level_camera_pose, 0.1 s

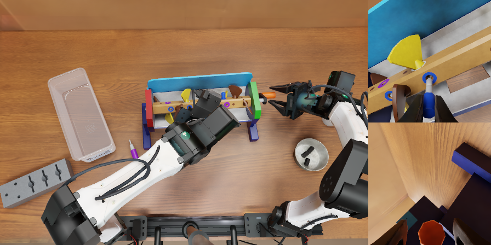R 290 771 368, -67 55 50, 6 71 -70, 45. L 24 698 274, -5 72 69, 89 34 -29, 11. Camera 917, 1 94 33, 100 -1 0
R572693342433555550506571430045 L506674318495572569589534471011

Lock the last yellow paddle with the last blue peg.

L506675319495572569589534471000
